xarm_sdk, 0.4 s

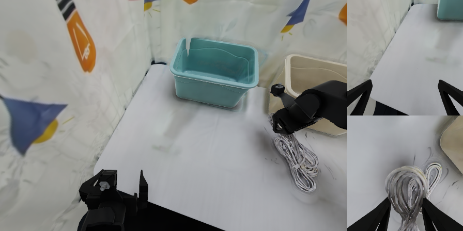R 433 -326 110, 4 -8 -100, 36 -93 9, 44. L 289 162 120, 85 7 -53, 1 -99 -12, 99. Base. Camera 218 24 557, 50 0 -86, 0 -100 0
right.set_servo_cartesian([433.0, -325.9, 109.6, 175.1, -0.4, 21.3])
right.set_gripper_position(371)
left.set_servo_cartesian([289.1, 162.2, 119.8, -166.9, -57.2, -10.7])
left.set_gripper_position(842)
base.move(0.0, 0.0, 0.0)

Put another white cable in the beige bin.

right.set_servo_cartesian([427.2, -332.9, 152.2, 175.7, 1.3, 28.9])
right.set_gripper_position(0)
left.set_servo_cartesian([289.1, 162.3, 119.6, -167.0, -57.2, -10.6])
